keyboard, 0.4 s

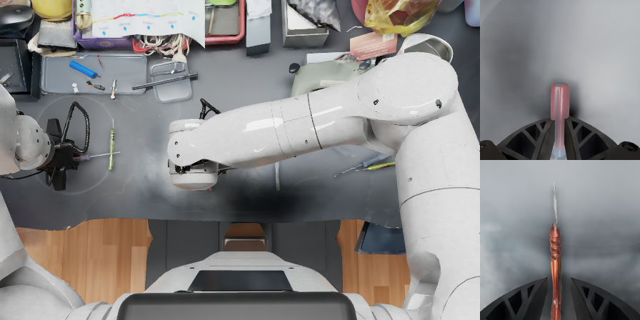R -83 822 59, 0 100 -1, 100 0 0, 19. L -393 840 89, 0 100 0, -15 0 99, 13. Camera 854, -2 99 10, 100 2 0

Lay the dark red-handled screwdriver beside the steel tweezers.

R> d35 r33 w1 q9 L> d10 r38 s1 q2 x13
